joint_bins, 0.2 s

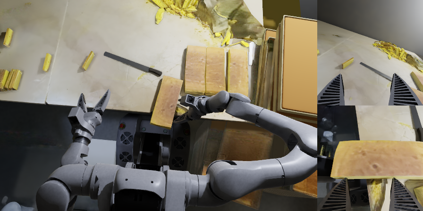R joints 22 -78 -138 -132 47 -30 24, 364 -122 29, 9 50 -86, 99 -17 0, 105. L joints 156 2 -13 -168 -34 27 10, 362 258 192, 93 1 -37, 12 -95 30, 119. Camera 8 -38 1242, 30 1 -95, 9 -100 1

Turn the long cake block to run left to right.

115 138 139 104 185 108 57 226 128 128 128 128 128 128 128 253
